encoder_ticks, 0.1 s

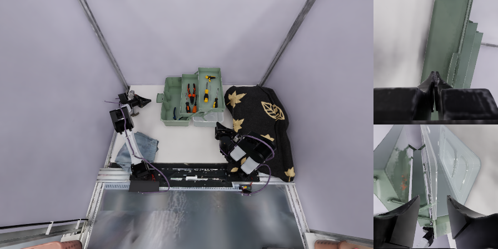R joints 40 95 7 75 45 100, 310 -164 105, 98 -9 -16, -15 4 -99, 49. L joints 22 144 101 6 64 -56, 563 351 65, 66 -71 -26, 19 -18 96, 0. Camera -177 29 982, 49 2 -87, 1 -100 -2
2508,3130,2129,2904,2562,3183,49,2298,3691,3200,2112,2777,1412,0

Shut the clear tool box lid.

2494,3141,2143,2901,2546,3177,50,2297,3689,3201,2109,2774,1412,0
